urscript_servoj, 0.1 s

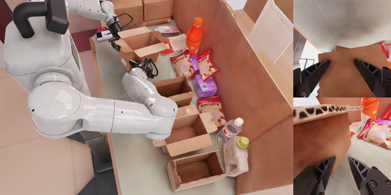R joints -18 -75 -31 -98 105 -15 -25, 349 196 139, 40 75 -52, 68 -62 -38, 37. L joints -68 23 94 -75 133 21 73, 292 332 144, 27 -85 -45, 93 34 -10, 82. Camera 159 -496 993, 15 49 -86, 96 -28 0
servoj([-0.3055, -1.3112, -0.5483, -1.7182, 1.8393, -0.2665, -0.4416]) # right
rq_move(150) # right
servoj([-1.1832, 0.3980, 1.6445, -1.3126, 2.3271, 0.3578, 1.2800]) # left
rq_move(21) # left

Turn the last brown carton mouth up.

servoj([-0.3479, -1.3460, -0.5718, -1.7138, 1.7807, -0.3430, -0.5051]) # right
rq_move(145) # right
servoj([-1.2659, 0.4223, 1.6896, -1.2860, 2.4049, 0.4194, 1.2870]) # left
